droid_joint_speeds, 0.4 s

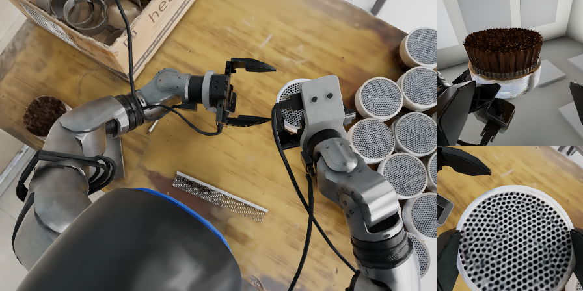R joints -56 -41 27 -18 72 65 -18, 337 -30 147, 59 50 -63, 69 -72 7, 76. L joints -47 42 -62 36 112 43 50, 329 28 131, 39 -91 17, 91 41 8, 82. Camera 107 -13 700, 18 11 -98, 52 -86 0

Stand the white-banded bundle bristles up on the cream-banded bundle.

[-0.05, 0.02, 0.04, 0.07, -0.07, -0.02, 0.11, 0.57, -0.14, 0.06, -0.39, 0.00, -0.24, 0.17, -0.07, 0.00]
